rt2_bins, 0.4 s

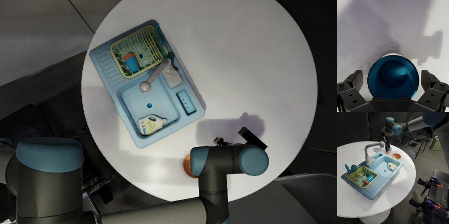R 719 -279 47, 0 0 -100, 27 -96 0, 80. Camera 583 -101 995, 3 6 -100, 84 -54 -1

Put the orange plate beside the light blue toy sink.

0 127 127 167 127 127 131 16
